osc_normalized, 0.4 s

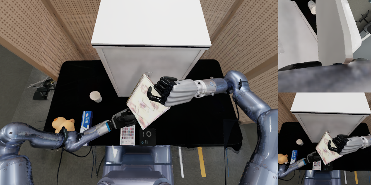R 370 -66 511, 36 76 -54, -57 64 52, 8, tips -4 102 104, -21 114 136, -21 85 84, -35 80 71, -51 87 61. L 309 -13 340, -2 -65 76, 52 -65 -55, 34, tips -16 102 113, -7 130 137, 6 84 83, 22 84 71, 39 90 64. Camera 193 -25 891, 38 0 -93, -1 -100 0

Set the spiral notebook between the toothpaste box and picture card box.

[0.000, 0.000, -0.003, 0.000, 0.000, 0.000, 1.00, 0.000, 0.000, 0.000, 0.000, 0.000, 0.000, 0.000, 0.000, 0.000, 0.000, 0.000, 0.000, 0.000, 0.000, 0.000, 0.000, -0.004, 0.001, 0.001, -0.002, -0.003, 1.00, -0.001, 0.025, -0.067, 0.007, -0.074, -0.023, 0.000, 0.000, 0.000, 0.000, 0.000, 0.000, 0.000, 0.000, 0.000]
